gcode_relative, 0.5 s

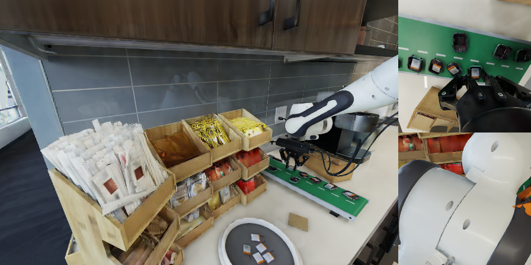R 547 -304 61, 1 0 -100, 99 16 1, 36. Camera 167 491 528, 81 -49 -32, -53 -85 -4

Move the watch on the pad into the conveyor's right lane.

G91 G1 X0.3 Y-0.2 Z-0.9 A0.0 B0.0 C0.0 S0.1
